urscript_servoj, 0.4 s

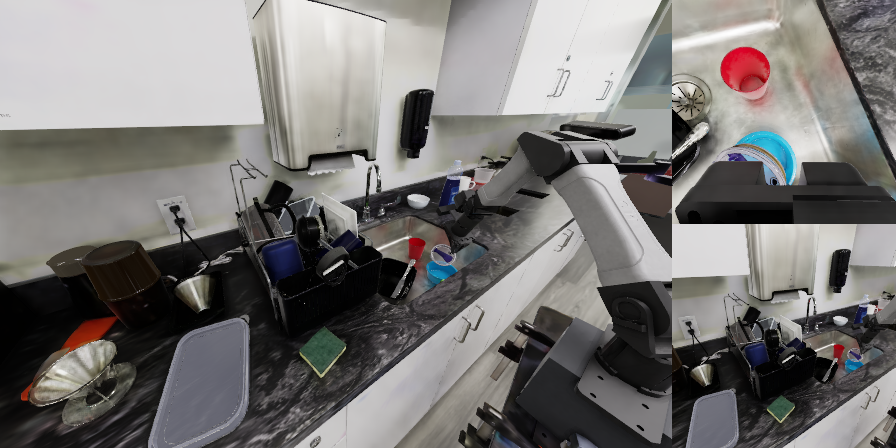R joints -34 142 87 -5 -1 -15, 410 -284 136, 41 -26 -87, -35 -93 12, 5. Camera 84 463 620, 75 -47 -47, -53 -84 -1
servoj([-0.5879, 2.4795, 1.5098, -0.0862, -0.0093, -0.2543])
rq_move(237)

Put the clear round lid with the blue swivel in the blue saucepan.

servoj([-0.6004, 2.5121, 1.5235, -0.0901, 0.0197, -0.2241])
rq_move(255)
